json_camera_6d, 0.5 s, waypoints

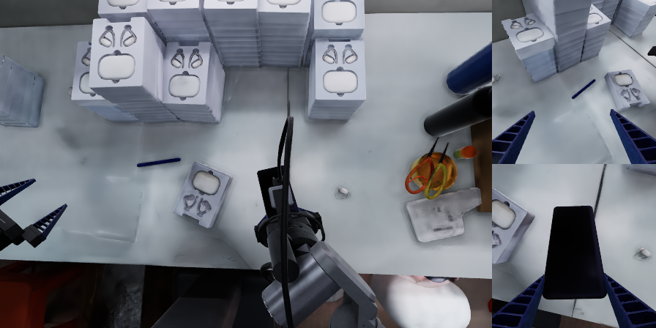R 89 119 687, -3 -24 97, 97 -22 -3, 78. L -446 68 638, 53 -59 61, 83 52 -22, 103. Camera 868, -9 -12 -99
{"right": {"position": [0.089, 0.119, 0.687], "rotation": [-0.220, -0.945, -0.243, 0.975, -0.221, -0.026], "gripper": 0.078}, "left": {"position": [-0.446, 0.068, 0.638], "rotation": [0.193, -0.622, -0.759, 0.826, 0.521, -0.216], "gripper": 0.103}}

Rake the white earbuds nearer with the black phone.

{"right": {"position": [-0.024, 0.102, 0.665], "rotation": [-0.655, -0.658, -0.373, 0.675, -0.730, 0.103], "gripper": 0.037}, "left": {"position": [-0.382, 0.088, 0.628], "rotation": [0.321, -0.554, -0.768, 0.482, 0.794, -0.371], "gripper": 0.103}}
